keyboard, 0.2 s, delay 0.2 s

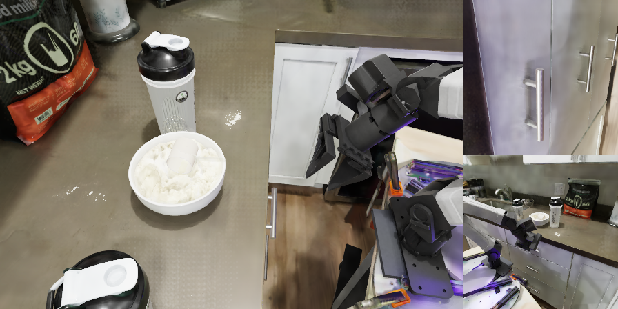R 174 498 375, -56 83 5, 82 56 -10, 56. Camera 493, 0 75 66, 100 0 0

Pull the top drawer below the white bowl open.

> a19 f11 w12 i2 e1 j2 x14
